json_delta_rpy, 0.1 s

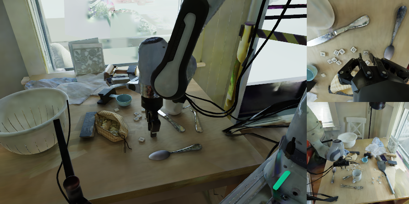R 428 151 26, -1 0 -100, -91 42 0, 37. Camera -61 539 558, 65 -53 -54, -63 -78 0

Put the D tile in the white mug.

{"arm": {"position": {"x": -0.3, "y": 0.1, "z": -3.0}, "grip": 0.43}}
